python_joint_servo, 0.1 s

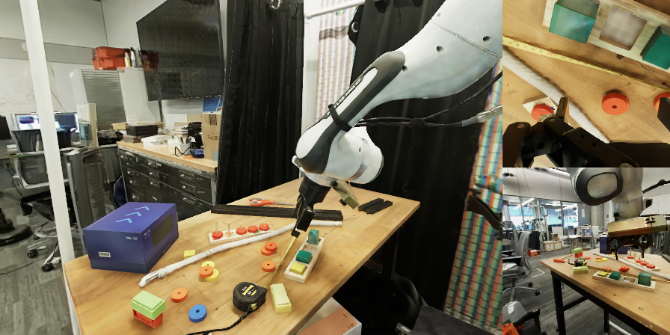R joints -4 -7 -3 -149 31 160 -72, 510 -58 81, 36 11 -93, -58 80 -13, 82. Camera 115 474 432, 71 -66 -25, -68 -73 -3
arm.servo_j([-0.064, -0.119, -0.053, -2.599, 0.535, 2.799, -1.255])
arm.gripper.move(0.082)

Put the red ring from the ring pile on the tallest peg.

arm.servo_j([-0.078, 0.113, 0.009, -2.306, 0.101, 2.516, -0.983])
